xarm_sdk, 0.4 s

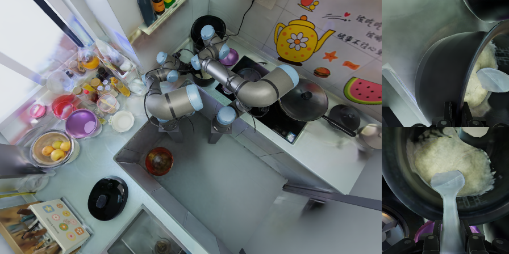R 446 -132 214, 20 -22 -95, 74 68 0, 26. L 382 37 141, 24 -60 -77, 29 -71 64, 14. Camera -352 -19 1207, 26 4 -97, 4 -100 -3
right.set_servo_cartesian([445.9, -132.3, 213.6, 180.0, 17.3, 132.6])
right.set_gripper_position(253)
left.set_servo_cartesian([382.3, 37.4, 140.6, 139.9, 0.1, 22.2])
left.set_gripper_position(133)

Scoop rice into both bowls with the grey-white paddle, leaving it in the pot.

right.set_servo_cartesian([448.6, -130.1, 202.2, 180.4, 10.4, 136.9])
right.set_gripper_position(0)
left.set_servo_cartesian([382.3, 37.5, 140.5, 140.0, 0.1, 22.2])
left.set_gripper_position(0)
